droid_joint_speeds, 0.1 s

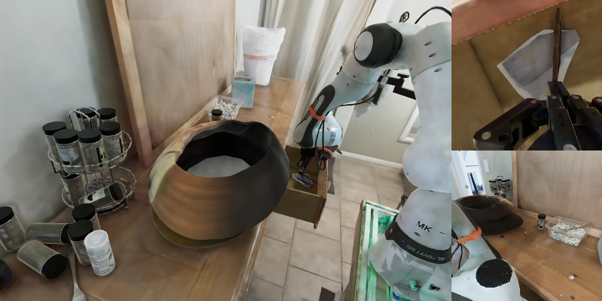R joints -52 46 -1 -118 -2 168 -39, 345 -454 82, 2 -5 -100, 19 98 -5, 5. Camera 240 594 789, 37 -76 -53, -88 -48 6

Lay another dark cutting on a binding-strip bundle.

[0.02, 0.03, -0.01, 0.03, 0.01, -0.04, 0.00, 1.00]
